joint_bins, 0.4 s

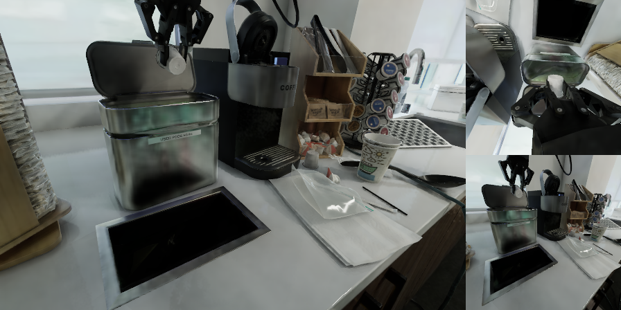R joints 14 34 17 -60 -18 110 25, 739 304 302, 32 2 -95, -9 100 -1, 35. Camera 284 482 320, 73 -53 -42, -57 -82 5

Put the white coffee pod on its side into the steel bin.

128 128 128 128 128 128 129 0
